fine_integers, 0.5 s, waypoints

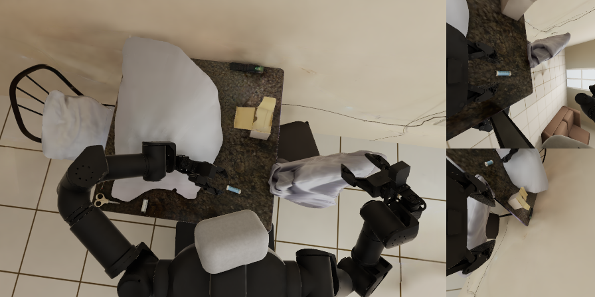R 375 -438 241, 74 33 -59, 39 -92 -3, 92. L 303 8 64, -22 -67 -71, -95 31 0, 51. Camera 131 11 1278, 26 0 -97, 1 -100 0
37508,-43826,24108,-25842,-5013,-12974,9240,30280,818,6372,14346,-19815,5886,5080

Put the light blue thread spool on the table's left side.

37508,-43826,24109,-25842,-5013,-12974,9240,29135,-2722,2382,14315,-19811,5871,5020
